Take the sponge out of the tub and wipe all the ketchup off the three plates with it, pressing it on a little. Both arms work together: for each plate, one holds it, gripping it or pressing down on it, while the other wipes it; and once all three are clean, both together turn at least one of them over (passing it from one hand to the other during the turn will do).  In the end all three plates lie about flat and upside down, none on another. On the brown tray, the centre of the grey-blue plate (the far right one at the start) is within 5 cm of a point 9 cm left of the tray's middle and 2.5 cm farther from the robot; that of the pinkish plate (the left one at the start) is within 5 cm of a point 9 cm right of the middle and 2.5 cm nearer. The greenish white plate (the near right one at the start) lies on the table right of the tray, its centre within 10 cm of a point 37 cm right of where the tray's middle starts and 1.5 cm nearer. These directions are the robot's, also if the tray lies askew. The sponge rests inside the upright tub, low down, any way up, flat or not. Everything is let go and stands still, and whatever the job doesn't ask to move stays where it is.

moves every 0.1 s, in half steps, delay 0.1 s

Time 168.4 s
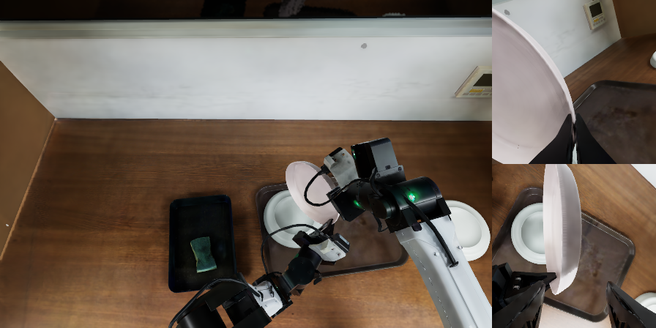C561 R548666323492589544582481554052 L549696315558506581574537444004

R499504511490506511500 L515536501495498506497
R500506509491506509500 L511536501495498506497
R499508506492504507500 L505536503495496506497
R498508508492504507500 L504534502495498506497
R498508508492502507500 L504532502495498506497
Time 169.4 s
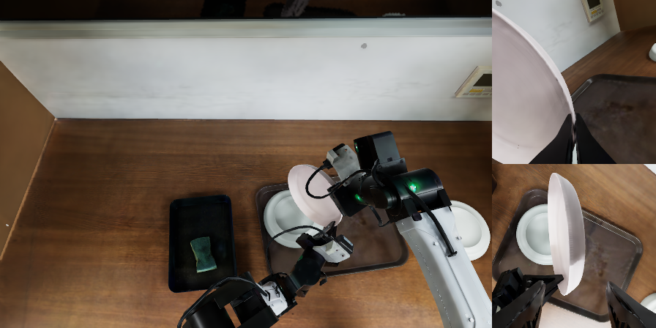C561 R548667324489591541584487552052 L551700315557510582574538444004

hold
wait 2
R501510507500502500500
R500520513500504500500
R498544526500506500500
R496566534497506501500
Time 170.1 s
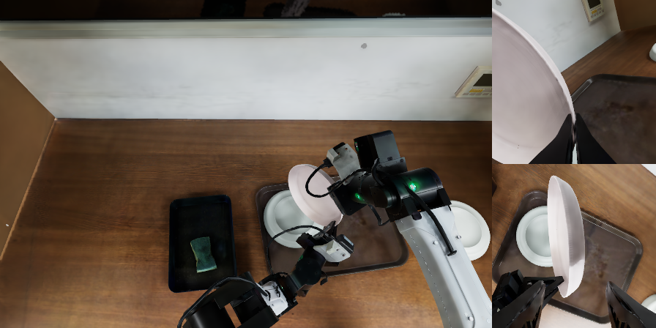C561 R547667327488589543585486551052 L551700315557510582574538444004

R498586530494506499500
R499590524492504498500
R499578515492502498500
R499564511495502497500
R499550506
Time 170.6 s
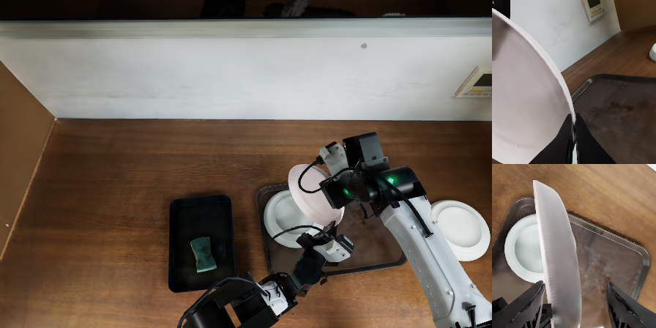C561 R546680333489590543586487549052 L551700315557510582574538444004

R500540500
R502532496
R502526496
R501524494
R503524495
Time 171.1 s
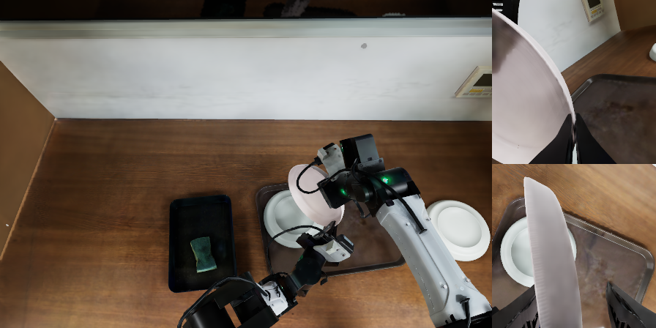C561 R546682334489590543586488549052 L551700315557510582574538444004

R503524495
R501522494
R501518494496500498460
R501510498498500499460
R500504500499500497469
R502500501501500498484
